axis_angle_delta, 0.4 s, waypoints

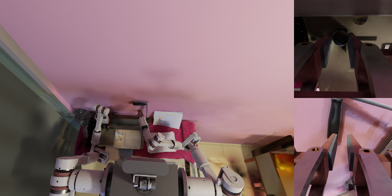R 447 68 296, 83 28 -49, -44 -23 -87, 15. L 402 339 79, -6 -1 -100, -1 -100 1, 21. Camera -17 -2 1323, 49 2 -87, 6 -100 1

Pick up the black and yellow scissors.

right position: -3.5 -3.5 -3.7; rotation: -0.60 0.27 0.75 26.8; gripper: 1.6
left position: 0.0 3.6 0.0; rotation: -0.11 0.03 -0.99 0.3; gripper: 0.8
